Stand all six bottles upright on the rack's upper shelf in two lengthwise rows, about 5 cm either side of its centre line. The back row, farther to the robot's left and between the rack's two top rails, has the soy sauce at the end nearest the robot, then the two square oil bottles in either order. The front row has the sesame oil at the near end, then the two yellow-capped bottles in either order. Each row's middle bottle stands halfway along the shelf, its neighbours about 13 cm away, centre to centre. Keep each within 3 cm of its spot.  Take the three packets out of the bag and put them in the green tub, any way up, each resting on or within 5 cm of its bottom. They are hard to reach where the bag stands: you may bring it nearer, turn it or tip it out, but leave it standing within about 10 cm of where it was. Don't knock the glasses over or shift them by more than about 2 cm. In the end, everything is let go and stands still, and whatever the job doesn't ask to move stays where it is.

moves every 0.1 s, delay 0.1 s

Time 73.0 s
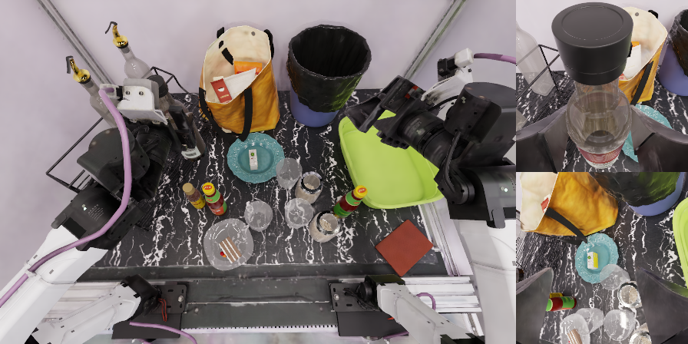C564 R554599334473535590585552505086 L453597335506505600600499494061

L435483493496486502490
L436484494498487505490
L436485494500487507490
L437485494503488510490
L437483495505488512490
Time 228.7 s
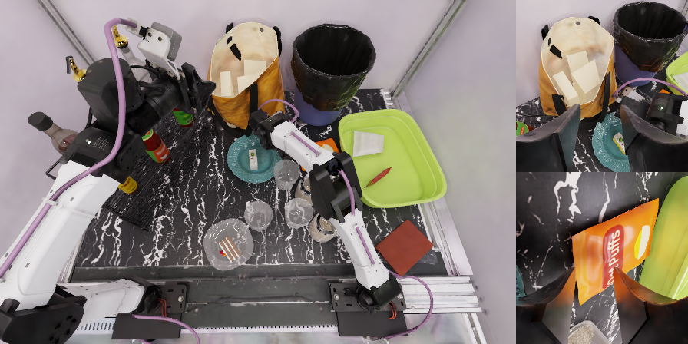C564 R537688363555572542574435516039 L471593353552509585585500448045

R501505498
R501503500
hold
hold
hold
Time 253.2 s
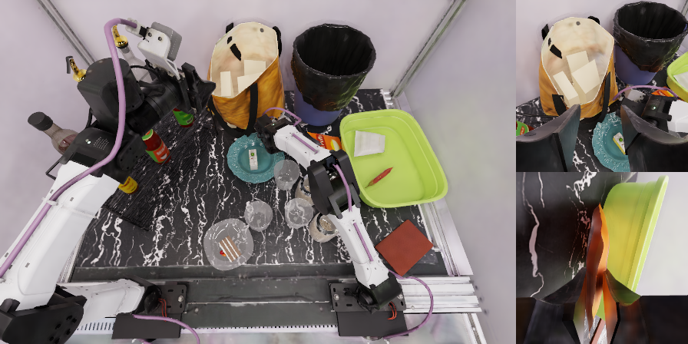C564 R551683369577543547542410514015 L471593353552509585585500448045

R476465494497496509500
R473455494497494510500
R474448489498493510500
R476440486500493511500
R482431486502491510500
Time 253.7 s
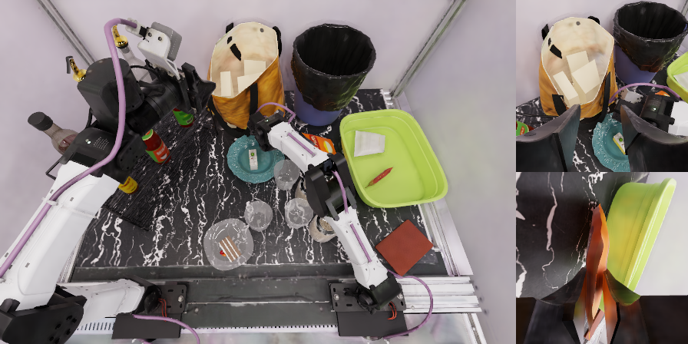C564 R544680366571553546548415523015 L471593353552509585585500448045

R487423488504490509500
R498425490505488505500
R505433493505487503500
R514446495504486500500
R518452500505485501500
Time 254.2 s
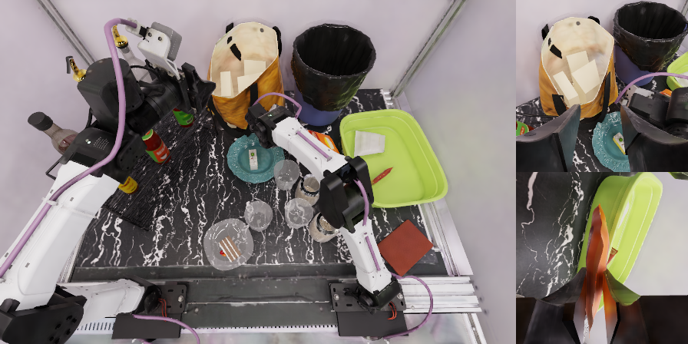C564 R542664359563559551549419532015 L471593353552509585585500448045

R525457504507484501500
R530459508509483502500
R539460511510483501500
R544461514511483500500
R546464516512482500500
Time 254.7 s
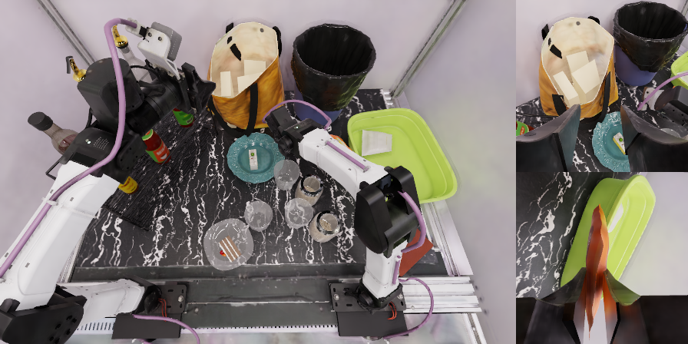C564 R554660355553561558542421544015 L471593353552509585585500448045

R544469517512481501500
R543474517511480501500
R543479518510480501500
R544481517510480500500
R545484515510480500500
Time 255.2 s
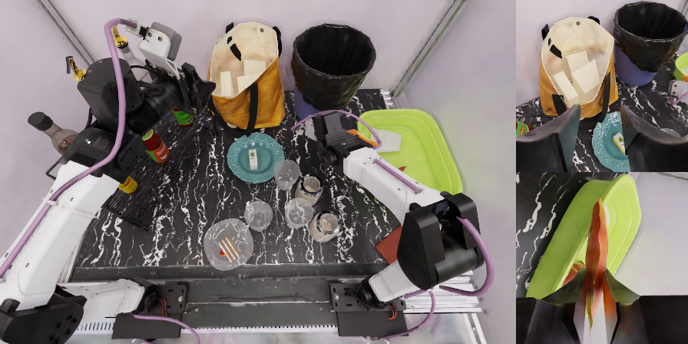C564 R573659356541560569535420549015 L471593353552509585585500448045

R546487514509480499500
R545488513509480499500
R541491514509479499500
R537493514509478499500
R530494515509479498500
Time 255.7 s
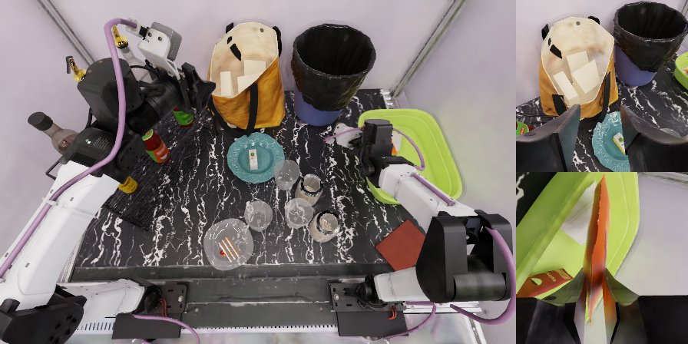C564 R595665356529561574529421554014 L471593353552509585585500448045

R526488521513480498500
R517488526515483497500
R511495526514485497500
R503499525512488497500
R500497523512491498500
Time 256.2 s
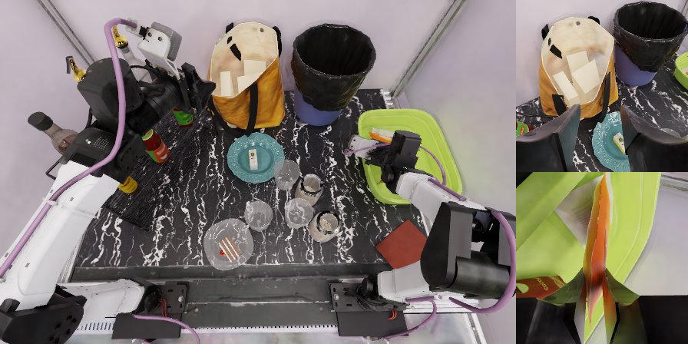C564 R606672357518561577522421557014 L471593353552509585585500448045

R498500519510493499500
R497502515508495499500
R497503512506496500500
R497505510505496500500
R496503507504496501500
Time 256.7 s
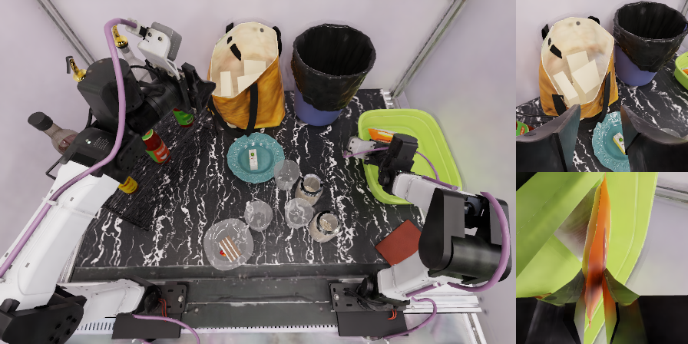C564 R607675361517555582518417552014 L471593353552509585585500448045

R496501505503497501500
R495499504502497502500
R495499503501497502500
R495498503501497502500
R496498503501497502500
R495498503502497502500
R495498503501497502500
